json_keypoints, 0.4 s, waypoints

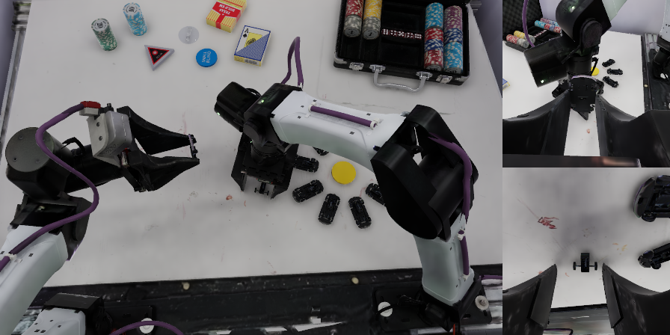R 251 -6 18, 1 3 -100, -32 -95 -3, 59. L 240 107 235, 22 -97 3, -98 -22 2, 29. Camera -24 28 803, 37 -2 -93, -7 -100 0
{"right": {"points": [249.8, -8.8, 137.7, 263.8, 32.0, 18.9, 238.7, -43.3, 16.6]}, "left": {"points": [213.1, 224.4, 231.7, 216.0, 102.1, 235.7, 263.3, 112.8, 234.8]}}

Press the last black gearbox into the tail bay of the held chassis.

{"right": {"points": [247.8, -11.0, 134.0, 260.8, 26.3, 13.9, 235.6, -49.1, 14.1]}, "left": {"points": [213.6, 224.3, 232.4, 230.7, 105.1, 236.4, 250.2, 109.6, 236.1]}}
